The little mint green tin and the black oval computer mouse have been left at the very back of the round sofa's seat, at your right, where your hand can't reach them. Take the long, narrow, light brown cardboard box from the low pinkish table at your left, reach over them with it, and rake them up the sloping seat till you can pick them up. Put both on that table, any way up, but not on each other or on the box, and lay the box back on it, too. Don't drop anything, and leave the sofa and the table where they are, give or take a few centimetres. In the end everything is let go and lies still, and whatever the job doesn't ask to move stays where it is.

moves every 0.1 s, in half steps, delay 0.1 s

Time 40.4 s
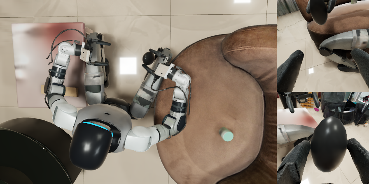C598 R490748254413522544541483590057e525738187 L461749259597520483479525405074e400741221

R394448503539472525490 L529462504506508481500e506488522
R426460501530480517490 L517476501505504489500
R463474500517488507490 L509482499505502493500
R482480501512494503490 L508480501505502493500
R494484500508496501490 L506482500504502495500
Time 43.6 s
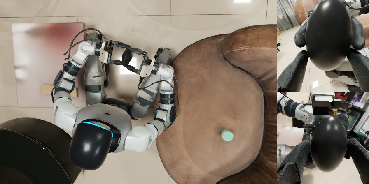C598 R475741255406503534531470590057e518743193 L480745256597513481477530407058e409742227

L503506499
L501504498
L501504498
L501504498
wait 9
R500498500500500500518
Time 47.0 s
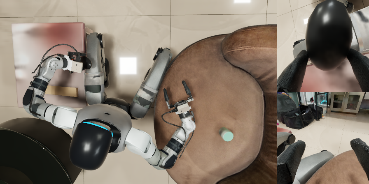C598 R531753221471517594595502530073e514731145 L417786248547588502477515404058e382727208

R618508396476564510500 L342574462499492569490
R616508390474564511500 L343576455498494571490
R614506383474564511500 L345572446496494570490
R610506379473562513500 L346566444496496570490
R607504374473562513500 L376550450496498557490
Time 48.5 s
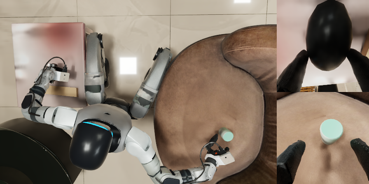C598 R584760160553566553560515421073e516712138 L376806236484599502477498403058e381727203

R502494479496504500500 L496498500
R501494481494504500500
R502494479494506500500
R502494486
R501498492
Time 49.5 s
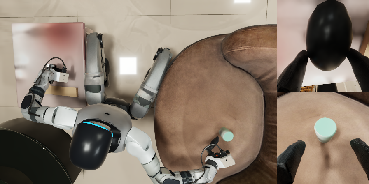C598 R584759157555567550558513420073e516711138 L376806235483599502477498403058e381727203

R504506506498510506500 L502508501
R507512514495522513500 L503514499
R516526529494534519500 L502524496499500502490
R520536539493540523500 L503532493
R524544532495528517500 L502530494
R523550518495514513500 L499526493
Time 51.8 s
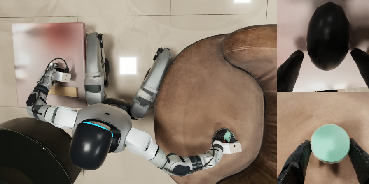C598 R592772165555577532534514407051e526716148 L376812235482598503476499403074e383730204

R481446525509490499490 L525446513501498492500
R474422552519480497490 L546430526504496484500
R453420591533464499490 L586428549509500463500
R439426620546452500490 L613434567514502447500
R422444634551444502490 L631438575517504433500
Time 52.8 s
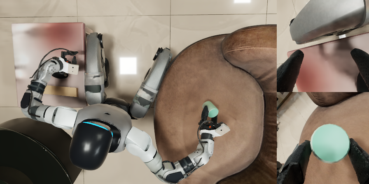C598 R562753204513548587576551460051e520718143 L417786253550585517477531408074e382728206

R381492608540450513490 L635392531529516421500
R378492605538450514490 L633382524531516422500
R374490599536450517490 L626376514529518421500
R371488595535450519490 L623370506529520421500
R367486589534450523490 L616370497526522422500
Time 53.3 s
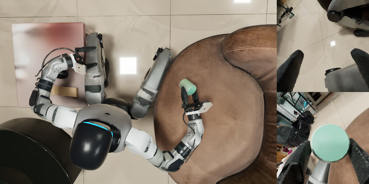C598 R539752226478524594577564502051e521728149 L443766256586546521490556418074e387735208

R362484585531450524490 L604378490523522425500
R357480581529450525490 L576402491518518442500
R355480576529448525490 L551426491513512458500
R353478570526448526490 L526456496507506477500
R355480567521450526490 L512472498504504486500
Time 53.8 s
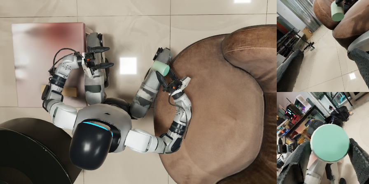C598 R506747247439492579553571547051e520740168 L461746254599503512507568427074e396742212

R358478559519450527490 L504480502502502490500
R360478554517452527490 L503482503501500492500
R392484539511462520490 L503484503503500493500
R419488527510472513490 L503482503502500494500
R456490512506484507490 L501484503
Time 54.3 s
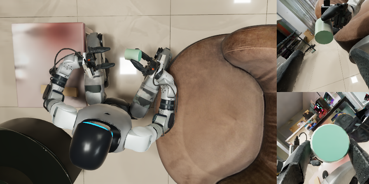C598 R481744258422474556524571566051e516746186 L462745255599500511508568427074e397743212

R476488505505492504490 L502490501
R487484501506496502490 L499494502
R488482502507496503490
R488482502507496503490
R488482502506496502490
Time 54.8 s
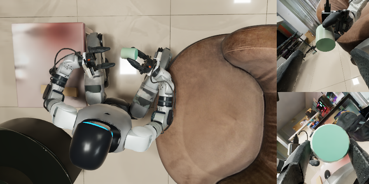C598 R479744258421473555522571567051e514746189 L462744255599499511509568428074e397743212

R491486501506496502490
R494488500
R496492500
hold
hold
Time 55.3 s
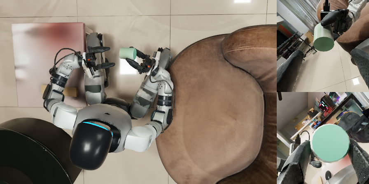C598 R478742258420471553520570569051e514746189 L462744255599499511509569428074e397743213

hold
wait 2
L511498505501502498500
L523496507500502496500
L541498511498502495500
L554504510497504497500
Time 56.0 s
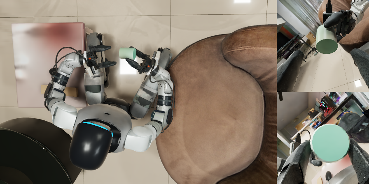C598 R478742258420471552520570569051e514746189 L464742256599496511511569428074e399743214

L560508508
L557510504
L546512500
L536510498
L523510497
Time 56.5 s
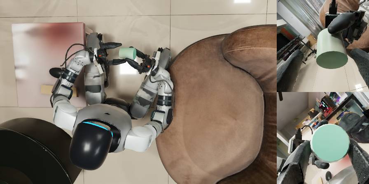C598 R478742258420471552520570569051e514746189 L475741259599494510512568428074e405746218

L517508496
L511506494501502503460
L509508495501502503460
L507506494501502503460
R501504498 L505502498500500500460
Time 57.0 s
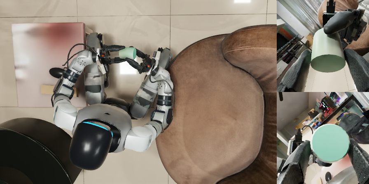C598 R478742259420470553520569569051e514746190 L477742258599495510510568428049e407746218

R501504498 L505502498500500500460
L504502500500500500460
hold
hold
hold
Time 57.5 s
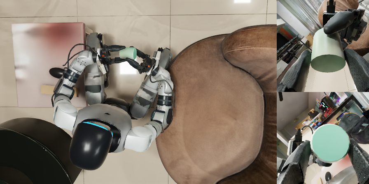C598 R478742259420471553520569569051e514746190 L477742258599495510511568428049e407746218

hold
R498502499498500499524
R498502499498500499524
R500500500500500500520
R503496503
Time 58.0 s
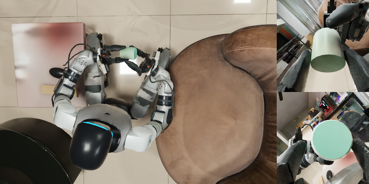C598 R477742258419471552519570568073e514746189 L478742258599495510511568428049e407746219

R503498503
R503498503
R504498502
R513504495 L482508501500498506490
R525508487 L464516502500496511490
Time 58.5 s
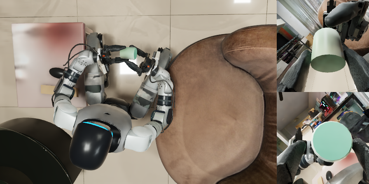C598 R478742258420471552520570569073e515746188 L477743258599497510509569428049e405745218

R547516470 L430540516496488529490
R563522459 L403558529497482544490
R557520463 L384576538494478560490
R544514473 L377582539494476567490
R525510487 L369586538493476573490
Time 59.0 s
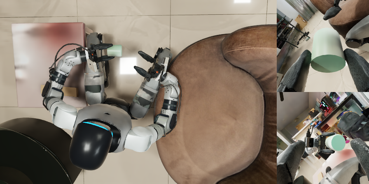C598 R488745251420470552519570569073e518745185 L456758263592533520493566425049e395739215

R513506495 L362588533493476578490
R505506498 L356582528491478579490
R505504498 L352580522490480580490
R505504498 L347578512487482581490
R505504498 L341580502485480583490
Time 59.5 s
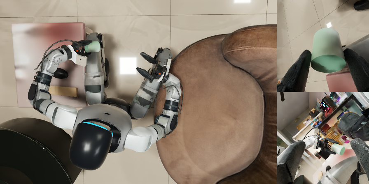C598 R489746251420470552519570569073e519744184 L430775267560576525470550419049e387731214

R503502499 L341584485482482584490
L341586474479484585490
L350586460479486585490
L354582454479488585490
L386560463486492568490
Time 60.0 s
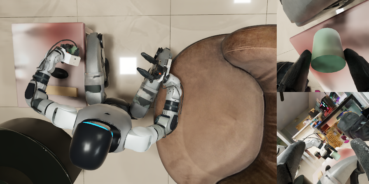C598 R490746250420471552520570569073e519744184 L398796260498599513458511410049e385729215

L412540472490494550490
L445518486496496531490
L466506494499498517490
L478498500501498509490
L480498500501498507490
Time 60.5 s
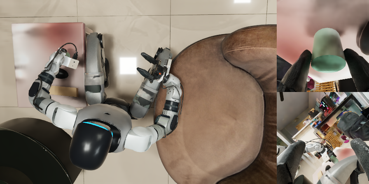C598 R489746250420471552520570569073e519744184 L390801257479597509458499409049e387731216

L480498500500498506490
L482496501501498507490
L487496501
L491498501
L495498502
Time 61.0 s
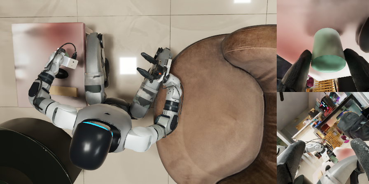C598 R489746250420471552520570569073e519744184 L388801257476597509459499409049e387731215

L496498500
hold
hold
hold
hold
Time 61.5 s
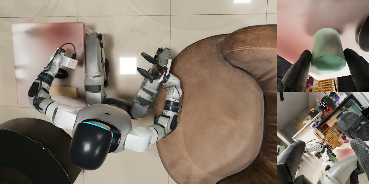C598 R489746250420471552520570569073e519744184 L387801257476597509459498409049e387732216

L500506500
L502514501
L501524498
L503532499499502497490
L503530497
L502526496
L502518496
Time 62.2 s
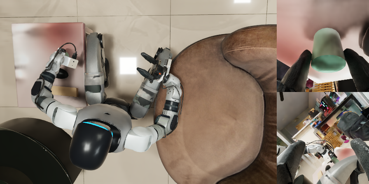C598 R489746250420471552520570569073e519744184 L387805257476597510459499409049e389733216

L503512497
L505508498498500499527
L507506499498500499527
L505504498498502499522
L505504498
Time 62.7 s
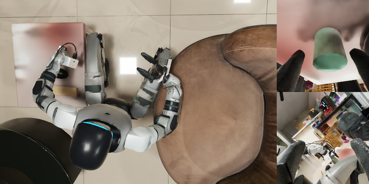C598 R489746250420471552520570569073e519744184 L387807257476597509459499409074e390734217

L505504498
L503504499
hold
hold
hold
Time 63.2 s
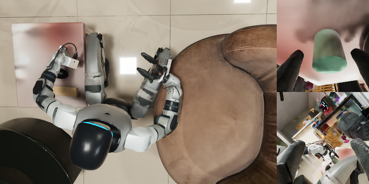C598 R489746250420471552520570569073e519744184 L387807257476597509459498409074e390734217

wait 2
L503490499
L505480498
L512454498
L515434500
L522420516
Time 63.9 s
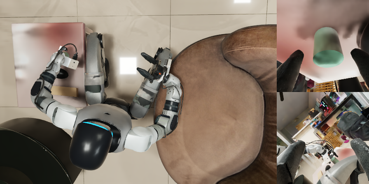C598 R489746250420471552520570569073e519744184 L388801256475596509457497410074e388732216

L527416529
L520432530
L517450527
L508472516
L503486508
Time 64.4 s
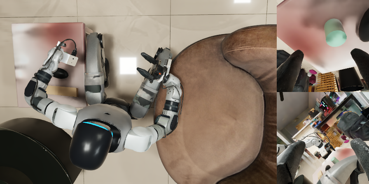C598 R489746250420471552520570569073e519744184 L392789261476597509458498409074e385727217

L501492503
L502492505
L501494503
L500494504
L501496503
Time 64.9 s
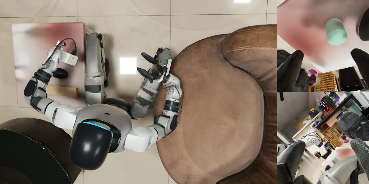C598 R489746250420471552520570569073e519744184 L392788262476597509458498409074e385727218

hold
hold
hold
hold
hold
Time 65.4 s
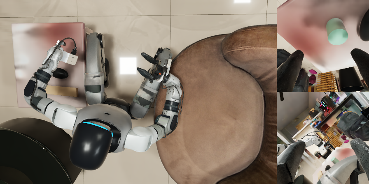C598 R489746250420471552520570569073e519744184 L392788262477597509458498409074e385727218

hold
hold
hold
hold
hold
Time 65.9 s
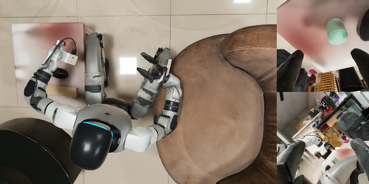C598 R489746250420471552520570569073e519744184 L392788262477597509458498409074e385726218

hold
hold
hold
hold
